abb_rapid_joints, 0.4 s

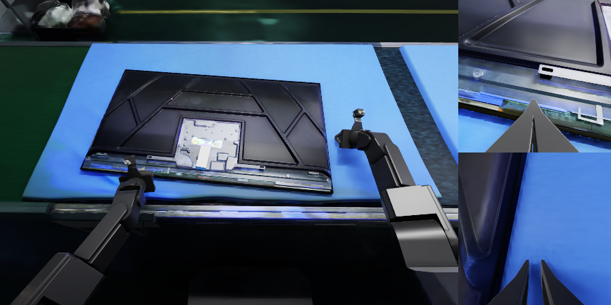R joints -39 22 17 -42 -38 11 46, 622 -320 51, 57 20 -80, 7 -98 -20, 13. L joints 10 -48 -33 86 56 24 -16, 470 403 65, 82 8 -57, 10 -100 1, 0. Camera 141 98 806, 48 1 -88, 1 -100 0
T_ROB_R: MoveAbsJ [-39.3,21.9,17.0,-42.5,-37.8,11.1,46.0], vmax, fine, tool0;
T_ROB_R: g_MoveTo 13.2;
T_ROB_L: MoveAbsJ [10.0,-47.6,-33.3,85.9,55.8,23.9,-15.6], vmax, fine, tool0;
T_ROB_L: g_MoveTo 0.0;

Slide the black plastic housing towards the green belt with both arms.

T_ROB_R: MoveAbsJ [-38.8,20.0,17.6,-43.6,-37.3,10.1,46.0], vmax, fine, tool0;
T_ROB_R: g_MoveTo 15.1;
T_ROB_L: MoveAbsJ [10.7,-46.8,-33.5,84.5,55.5,23.2,-15.1], vmax, fine, tool0;
